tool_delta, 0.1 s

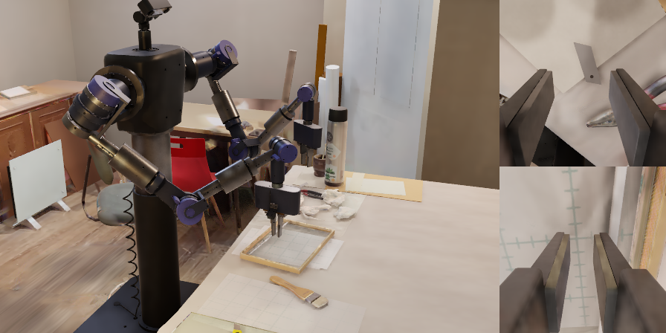R 91 847 1675, 0 100 0, -88 1 48, 13. L 237 777 2178, 0 100 -1, 50 -1 -87, 33. Camera 876, 0 34 94, 100 0 0

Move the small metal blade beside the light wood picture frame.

R501510501499500499499 L495505513500500485499
